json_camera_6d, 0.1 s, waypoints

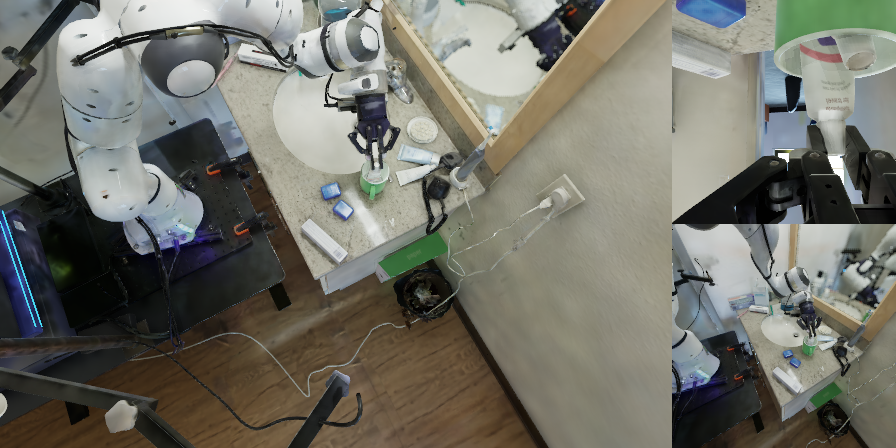R 102 -150 906, 11 97 21, 99 -13 5, 17. Camera 957, 0 -30 -95
{"arm": {"position": [0.102, -0.150, 0.906], "rotation": [-0.074, -0.204, 0.976, 0.991, -0.125, 0.049], "gripper": 0.017}}

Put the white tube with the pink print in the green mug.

{"arm": {"position": [0.109, -0.143, 0.921], "rotation": [-0.062, -0.184, 0.981, 0.991, -0.130, 0.038], "gripper": 0.000}}
